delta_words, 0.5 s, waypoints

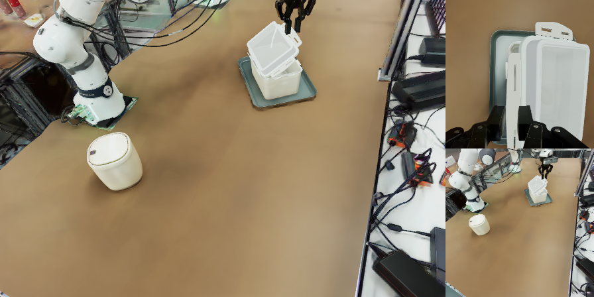R 184 528 990, -5 100 -1, -97 -5 -23, 16. Camera 743, -9 75 65, 99 12 0

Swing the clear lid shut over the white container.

R left 2 up 4 tipaway 0
